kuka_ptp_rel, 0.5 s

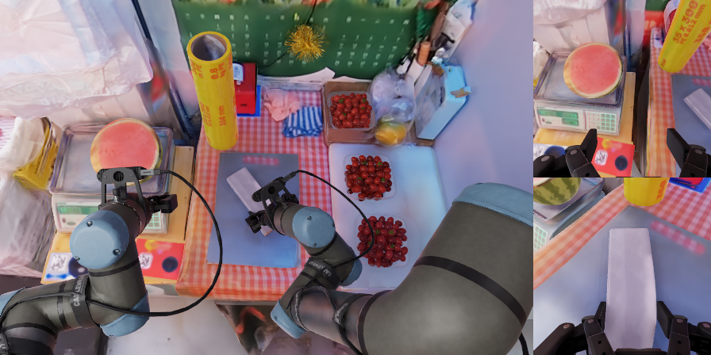R joints -40 -111 -140 14 83 12, 456 -20 191, 47 33 -82, 58 -81 0, 65. L joints -78 -64 -144 -28 87 5, 413 240 363, 57 5 -82, 9 -100 0, 84. Camera 93 -6 1147, 43 -3 -90, 0 -100 3

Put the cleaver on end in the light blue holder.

R: PTP_REL {A1 -5.64, A2 17.39, A3 9.90, A4 -33.98, A5 2.68, A6 -9.11}
R: GRIP(24.4)
L: GRIP(84.8)
